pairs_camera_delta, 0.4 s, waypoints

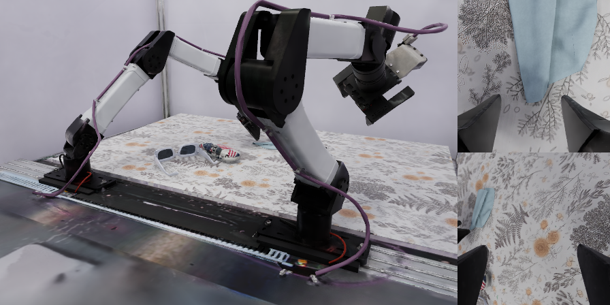R 304 -109 818, 42 22 88, 48 77 -42, 87. L 94 -67 1216, 65 69 33, 14 31 -94, 56. Camera 383, 0 -94 -33

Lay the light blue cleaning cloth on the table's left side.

R: position x=+0 y=+0 z=+0 | L: position x=+4 y=+19 z=+5 rotation rx=+0.1 ry=-0.6 rz=-0.2 grip=-1
